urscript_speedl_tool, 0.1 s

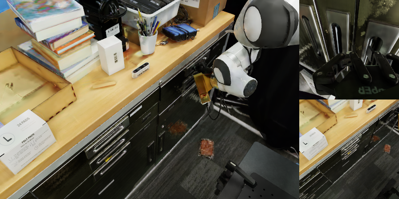R 220 731 878, -42 44 80, -35 -89 30, 26. Camera 935, 0 73 69, 100 0 0

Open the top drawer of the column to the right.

speedl(in_tool([-0.043, -0.086, -0.111, 0.00, 0.00, 0.00]), a=5)
rq_move(179)
